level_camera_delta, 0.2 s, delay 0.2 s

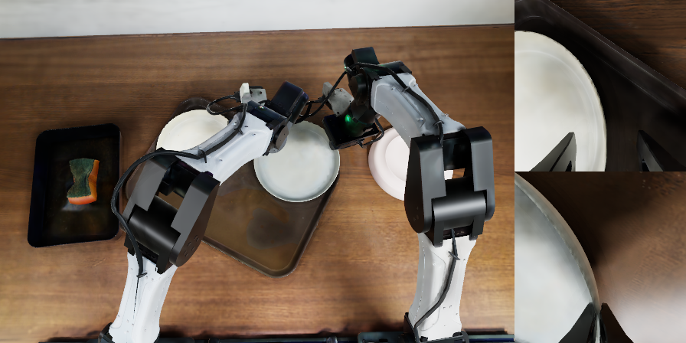R 149 849 408, -22 97 -2, 90 21 37, 4. L -53 842 432, -35 82 46, 94 28 20, 38. Camera 890, -2 93 38, 100 2 0

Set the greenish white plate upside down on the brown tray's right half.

R500500500500500500496 L491523502497501501485
